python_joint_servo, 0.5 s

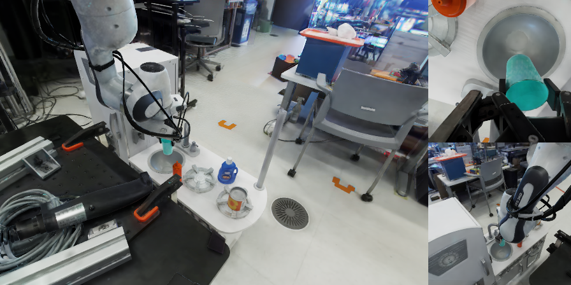R joints 19 74 1 -91 8 179 -16, 612 221 114, 21 10 -97, -45 89 0, 49. Camera 166 -335 675, 64 46 -61, 64 -76 10
arm.servo_j([0.334, 1.287, 0.017, -1.593, 0.143, 3.121, -0.279])
arm.gripper.move(0.049)

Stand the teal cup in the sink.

arm.servo_j([0.363, 1.529, 0.003, -1.324, 0.149, 3.099, -0.248])
arm.gripper.move(0.008)
